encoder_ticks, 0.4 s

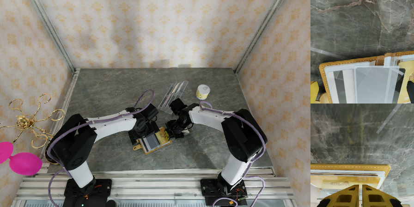R joints 33 104 60 -39 -29 100, 230 -53 23, -18 47 -86, -91 -41 -3, 0. L joints -41 101 63 -41 3 -70, 237 50 29, 9 -17 -98, 42 -89 20, 92. Camera -100 21 829, 56 -2 -83, 0 -100 2
2421,3229,2734,1600,1713,3187,0,1581,3198,2766,1584,2085,1256,92

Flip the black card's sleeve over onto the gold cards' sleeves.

2414,3225,2709,1580,1737,3177,0,1582,3200,2763,1575,2093,1259,93
